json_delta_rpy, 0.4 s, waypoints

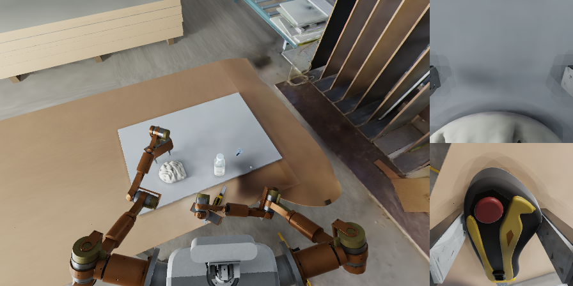R 293 26 17, 30 -17 -94, 51 86 0, 43. L 642 306 39, 0 0 -100, 58 -81 0, 84. Camera -103 29 1307, 55 -3 -83, -5 -100 0

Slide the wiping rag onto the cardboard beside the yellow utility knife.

{"right": {"position": {"x": 13.7, "y": -23.4, "z": 37.7}, "rotation": {"roll": 0.1, "pitch": 0.3, "yaw": -25.3}, "grip": 0.00}, "left": {"position": {"x": -51.5, "y": -36.4, "z": -0.6}, "rotation": {"roll": 0.1, "pitch": 0.3, "yaw": 0.0}}}
